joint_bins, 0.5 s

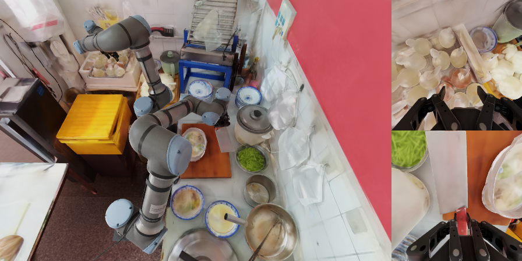R joints -30 -122 -84 -58 94 143, 452 244 106, -1 13 -99, -99 -12 0, 28. L joints 51 -104 -99 -63 75 75, -323 828 175, 12 23 -97, 90 -43 1, 84. Camera 321 -504 1091, 0 58 -81, 100 1 0

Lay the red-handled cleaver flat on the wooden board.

130 125 132 128 127 136 0 128 128 128 128 128 128 243
